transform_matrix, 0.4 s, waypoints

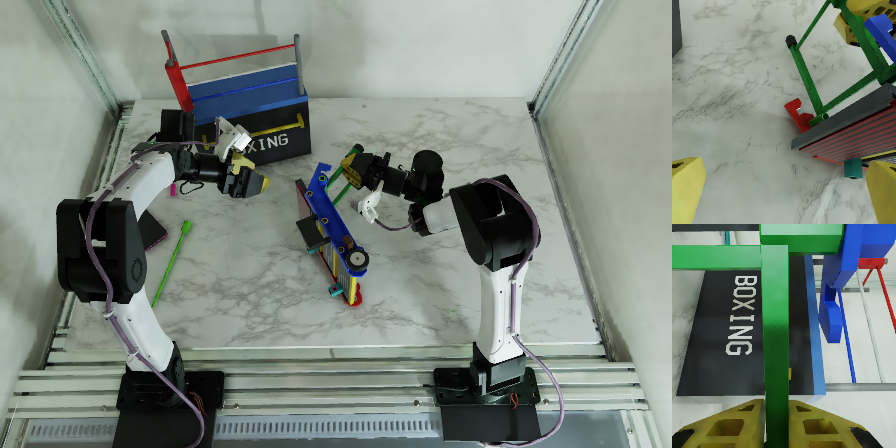R 437 -38 145, 38 92 -1, 1 1 100, 10. L 410 151 155, 24 -82 -52, -77 -49 40, 82. Camera -170 -5 946, 50 -1 -87, -1 -100 1
right matrix: -0.924 0.006 0.383 0.437 0.383 0.006 0.924 -0.038 0.003 1.000 -0.008 0.145; gripper: 0.010
left matrix: 0.586 -0.773 0.244 0.410 -0.306 -0.490 -0.817 0.151 0.750 0.404 -0.523 0.155; gripper: 0.082

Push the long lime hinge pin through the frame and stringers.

right matrix: -0.924 0.013 0.382 0.437 0.382 0.012 0.924 -0.038 0.007 1.000 -0.016 0.144; gripper: 0.000
left matrix: 0.875 -0.445 0.190 0.381 -0.358 -0.859 -0.366 0.261 0.326 0.252 -0.911 0.119; gripper: 0.068
